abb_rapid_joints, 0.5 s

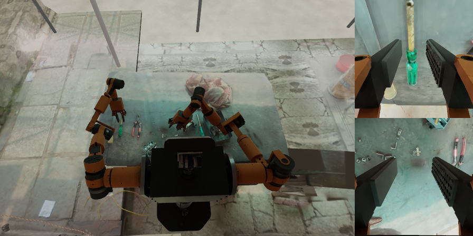R joints 159 -104 -124 -87 52 124 -97, 344 56 220, 7 33 -94, 20 92 34, 44. L joints -135 -73 126 -61 -43 113 -23, 496 446 39, -35 0 -94, 0 -100 0, 31. Camera -156 39 1322, 46 0 -89, -3 -100 -1
T_ROB_R: MoveAbsJ [158.6,-104.4,-123.9,-87.3,52.0,124.1,-96.6], vmax, fine, tool0;
T_ROB_R: g_MoveTo 44.1;
T_ROB_L: MoveAbsJ [-135.1,-73.3,126.4,-60.8,-43.4,112.9,-22.8], vmax, fine, tool0;
T_ROB_L: g_MoveTo 31.1;

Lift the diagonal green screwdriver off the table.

T_ROB_R: MoveAbsJ [158.3,-104.3,-124.3,-87.6,51.9,123.9,-96.8], vmax, fine, tool0;
T_ROB_R: g_MoveTo 44.9;
T_ROB_L: MoveAbsJ [-140.5,-72.1,124.3,-67.9,-47.4,123.5,-27.2], vmax, fine, tool0;
T_ROB_L: g_MoveTo 39.7;
